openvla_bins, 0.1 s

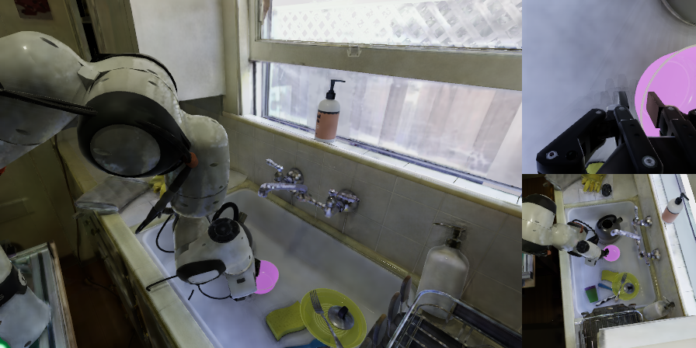R -34 365 810, 15 71 69, 51 -65 56, 27. Camera 559, 1 -88 -47

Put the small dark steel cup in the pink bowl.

128 128 128 128 128 128 76
